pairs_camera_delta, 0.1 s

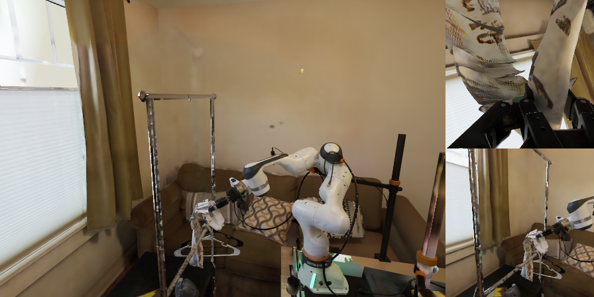R -62 319 1299, -84 48 -25, 22 -12 -97, 35. Camera 1189, 0 -98 -22

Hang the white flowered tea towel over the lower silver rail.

position x=+15 y=+37 z=+11 rotation rx=+0.2 ry=-0.2 rz=-1.3 grip=-35
